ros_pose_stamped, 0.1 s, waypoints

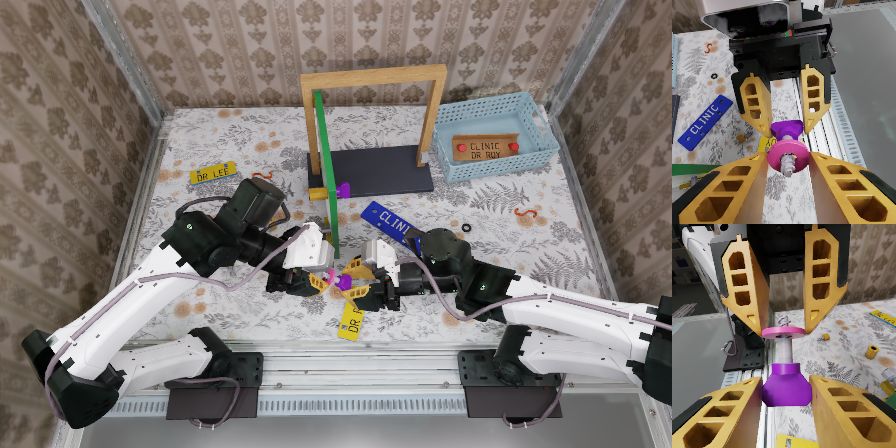R 106 22 229, 3 96 -26, 100 -6 -7, 33. L 110 65 260, -8 -76 -64, -99 12 -2, 31. Camera -181 22 950, 49 3 -87, 0 -100 -3
right_pose: {position: {x: 0.1063, y: 0.0222, z: 0.2291}, orientation: {x: -0.592, y: -0.529, z: -0.421, w: 0.439}}
right_gripper: {position: 0.0332}
left_pose: {position: {x: 0.1097, y: 0.0650, z: 0.2601}, orientation: {x: 0.597, y: -0.682, z: 0.286, w: 0.311}}
left_gripper: {position: 0.0309}

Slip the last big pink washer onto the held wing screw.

right_pose: {position: {x: 0.1069, y: 0.0221, z: 0.2293}, orientation: {x: -0.593, y: -0.527, z: -0.425, w: 0.436}}
right_gripper: {position: 0.0000}
left_pose: {position: {x: 0.1094, y: 0.0571, z: 0.2548}, orientation: {x: 0.596, y: -0.682, z: 0.286, w: 0.311}}
left_gripper: {position: 0.0000}
